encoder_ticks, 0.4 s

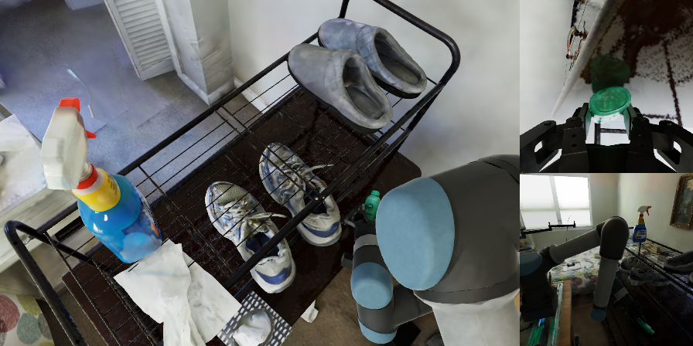R joints -202 -23 124 -238 -121 206, 503 -192 29, 39 -71 -58, 88 48 0, 34. Camera 460 238 866, 34 -30 -89, -65 -76 1
-245,1788,3460,-664,671,4390,34

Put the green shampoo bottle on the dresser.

-245,1787,3460,-659,670,4390,60
